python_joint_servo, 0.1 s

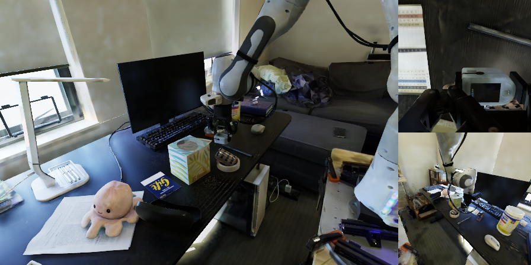R joints -28 29 14 -125 -14 154 -97, 547 -125 77, 2 -1 -100, -100 -10 -2, 60. Camera 172 612 519, 50 -74 -44, -84 -54 -5
arm.servo_j([-0.481, 0.508, 0.241, -2.180, -0.241, 2.690, -1.701])
arm.gripper.move(0.060)

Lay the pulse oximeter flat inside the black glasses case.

arm.servo_j([-0.557, 0.266, 0.342, -2.269, -0.116, 2.516, -1.788])
arm.gripper.move(0.020)
